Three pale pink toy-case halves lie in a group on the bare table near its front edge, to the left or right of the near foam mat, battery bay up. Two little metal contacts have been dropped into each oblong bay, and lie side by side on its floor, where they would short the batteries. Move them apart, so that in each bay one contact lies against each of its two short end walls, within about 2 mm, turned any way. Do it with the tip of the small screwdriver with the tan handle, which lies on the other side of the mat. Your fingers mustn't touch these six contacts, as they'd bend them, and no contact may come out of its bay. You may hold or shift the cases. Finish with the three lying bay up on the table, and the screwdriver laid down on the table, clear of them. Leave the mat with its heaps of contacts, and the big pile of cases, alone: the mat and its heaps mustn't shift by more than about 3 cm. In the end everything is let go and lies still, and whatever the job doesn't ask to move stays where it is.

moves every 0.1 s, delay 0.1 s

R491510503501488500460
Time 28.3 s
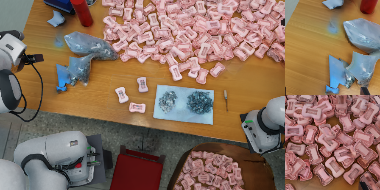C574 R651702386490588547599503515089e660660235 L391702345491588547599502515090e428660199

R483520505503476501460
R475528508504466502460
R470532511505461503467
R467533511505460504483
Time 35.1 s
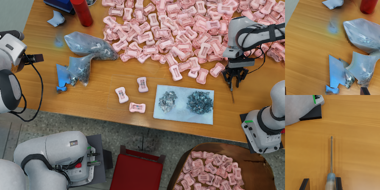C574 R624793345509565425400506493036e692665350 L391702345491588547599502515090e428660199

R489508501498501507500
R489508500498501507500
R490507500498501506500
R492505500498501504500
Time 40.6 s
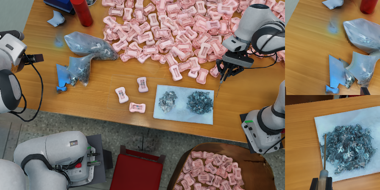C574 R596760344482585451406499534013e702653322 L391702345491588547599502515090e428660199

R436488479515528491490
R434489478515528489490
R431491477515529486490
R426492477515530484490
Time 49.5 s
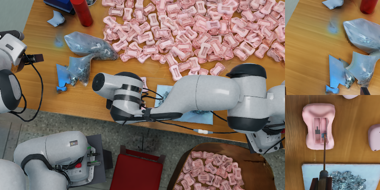C574 R501771318545589501507496600013e581672297 L391702345491588547599502515090e428660199

R503501499
R502501499
hold
hold
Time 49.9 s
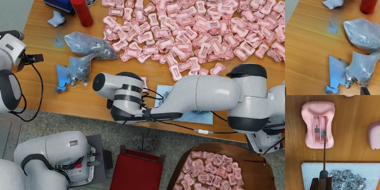C574 R502771318545589501507496600013e581672297 L391702345491588547599502515090e428660199

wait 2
R498501500
R498501500
R498501500
R499497499
R501493498
R502490498
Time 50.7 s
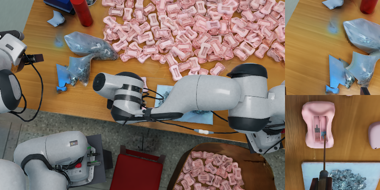C574 R502771318545589501507496600013e582671297 L391702345491588547599502515090e428660199

R503488499500501501490
R505490494499500500490
R506493489
R505497489
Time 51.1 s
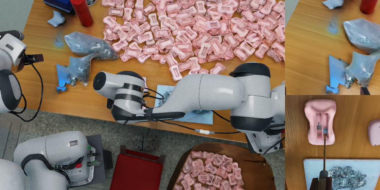C574 R502768317544590500507496600013e583669296 L391702345491588547599502515090e428660199

R504499492
R501506495500499499490
R498512498
R499516499501499498490
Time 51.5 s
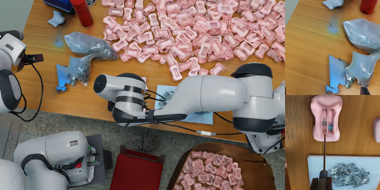C574 R503768315545589500507496600013e583668295 L391702345491588547599502515090e428660199

R499519498
R498517498
R497514499
R496510500
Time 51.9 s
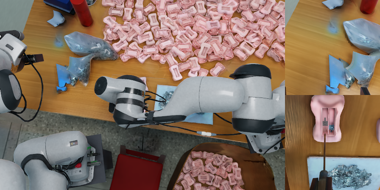C574 R504771314546589501506496600013e583669295 L391702345491588547599502515090e428660199

R495507500
R495506500
R495506500
R495506500
R496505501
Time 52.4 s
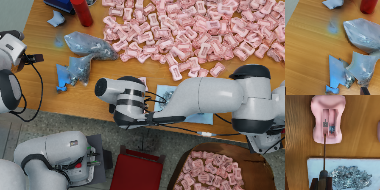C574 R504772314546589502506495600013e583670295 L391702345491588547599502515090e428660199

R496502501
R496500502
R497499502
R498499501
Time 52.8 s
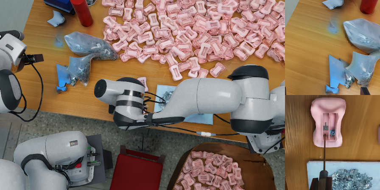C574 R503773314546589502505495600013e582671295 L391702345491588547599502515090e428660199

hold
R502499499
R502499499
R503498499
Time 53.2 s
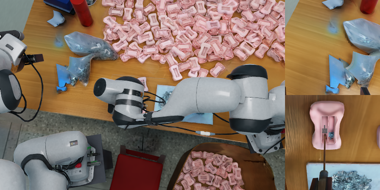C574 R503773314545589502506495600013e582671295 L391702345491588547599502515090e428660199

R502498499
R502499499
hold
hold
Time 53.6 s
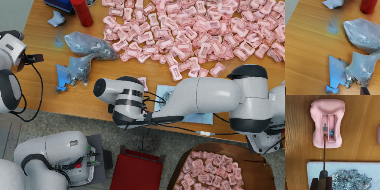C574 R503773314546589502506495600013e582671295 L391702345491588547599502515090e428660199

hold
R487501500502498504490
R474503501503496509490
R475503501503496509490
R482504500502497506490
R491504500502498503490
R493504501501499502490
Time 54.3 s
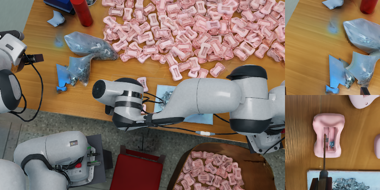C574 R498773314541591504503494600013e582671295 L391702345491588547599502515090e428660199

R494504501
R494504501
R495503501
R497502500
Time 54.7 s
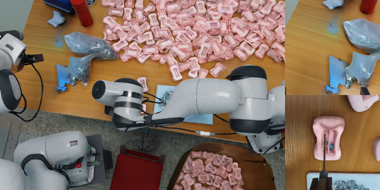C574 R497773314540592505503493600013e582672295 L391702345491588547599502515090e428660199

hold
hold
hold
hold
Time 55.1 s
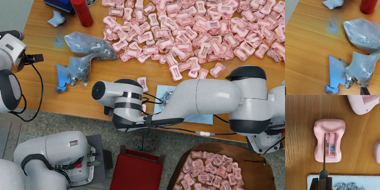C574 R496774314539592505503493600013e581672295 L391702345491588547599502515090e428660199

hold
R503496501
R505492500
R506486500499500501490
R507480499
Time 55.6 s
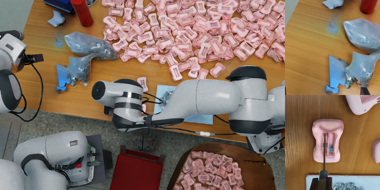C574 R496773314539592506503493600013e582672295 L391702345491588547599502515090e428660199

R513480499498501501490
R520482499498501499490
R528485498497502497490
R533489498497502496490
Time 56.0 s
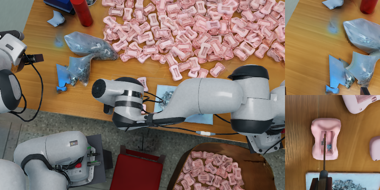C574 R497770315538592505504493600013e583670295 L391702345491588547599502515090e428660199

R529490497497502496490
R524491497498501497490
R517496496
R513502496
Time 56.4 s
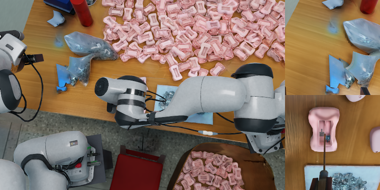C574 R501770316540591504505493600013e584668295 L391702345491588547599502515090e428660199

R512507495499499497490
R512511494499499497490
R510509494
R509506495
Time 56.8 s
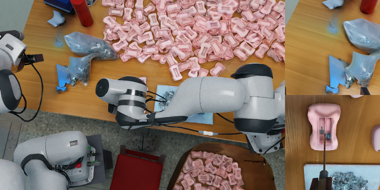C574 R502772315542591504504493600013e584668295 L391702345491588547599502515090e428660199

R507502496
R507501497
R507501497
R507501497
R507501497
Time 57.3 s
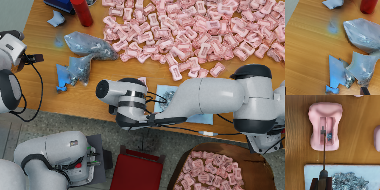C574 R503773315543590505504493600013e584668294 L391702345491588547599502515090e428660199

R506501497
R506500497
R505500497
R505500497
R504500498
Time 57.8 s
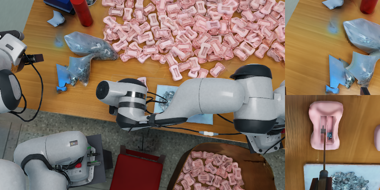C574 R503773315543590505503493600013e584668294 L391702345491588547599502515090e428660199

R503500498
hold
hold
hold
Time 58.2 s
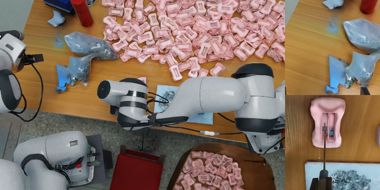C574 R505774314543590504503494600013e584667295 L391702345491588547599502515090e428660199

R498499501
R497497502
R497497502
R484499504500502506490
R471501505499503511490
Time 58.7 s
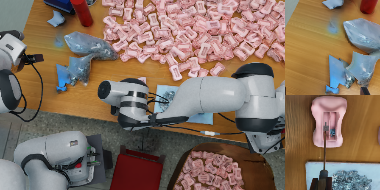C574 R504774314542591504503494600013e584667295 L391702345491588547599502515090e428660199

R475500504499503509490
R486499500498503505490
R494498497498502502490
R496498494498502501490
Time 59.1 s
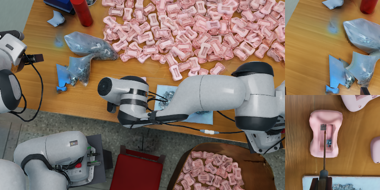C574 R498775317535593504504494600013e584667296 L391702345491588547599502515090e428660199

R497498494
R497498494
R498498496
R498498497
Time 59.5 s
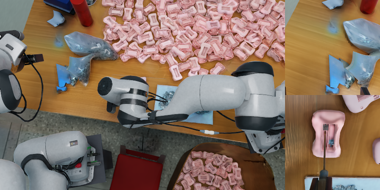C574 R498774316535594503505495600013e585667296 L391702345491588547599502515090e428660199

R498498499
hold
hold
hold
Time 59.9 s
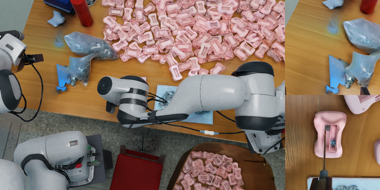C574 R497774315534594502506496600013e585667296 L391702345491588547599502515090e428660199

hold
hold
hold
hold
hold
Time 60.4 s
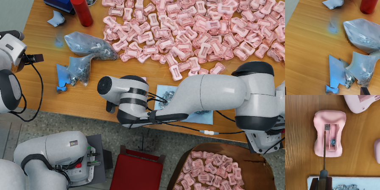C574 R498774315535594502506496600013e585667296 L391702345491588547599502515090e428660199

hold
R500502501
R500496501499501497490
R500490502497502494490
R496486503496502492490
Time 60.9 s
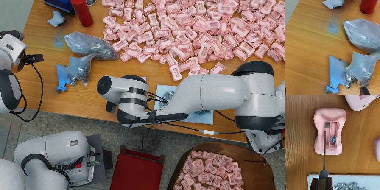C574 R499772315537593500507497600013e584668297 L391702345491588547599502515090e428660199

R491485504496502492490
R488491509496503491490
R486497514496503491490
R486510512498502494490
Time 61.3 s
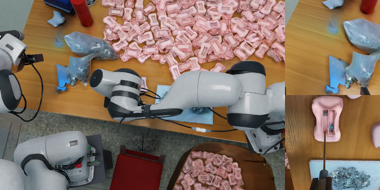C574 R499766316545589496510499599013e580674300 L391702345491588547599502515090e428660199

R485520508
R489522502
R494518498501499499490
R497509497
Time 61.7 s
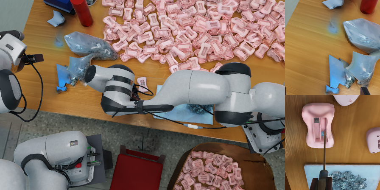C574 R497772320549587494512500599013e576685303 L391702345491588547599502515090e428660199

R497503497
R498500498
R498499499
R498500499
